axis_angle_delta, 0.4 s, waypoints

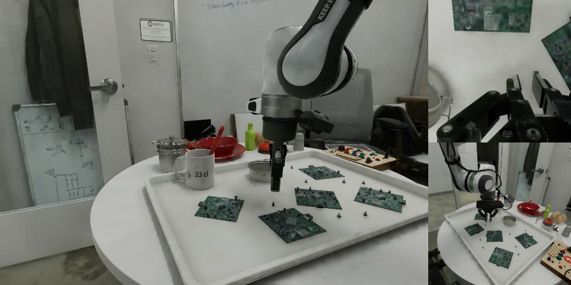R 546 97 54, 2 0 -100, -74 67 -1, 18. Camera 129 497 305, 84 -47 -25, -49 -87 -2

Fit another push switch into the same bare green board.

position: -0.6 2.3 0.1; rotation: -0.43 0.90 -0.09 1.5; gripper: 1.7
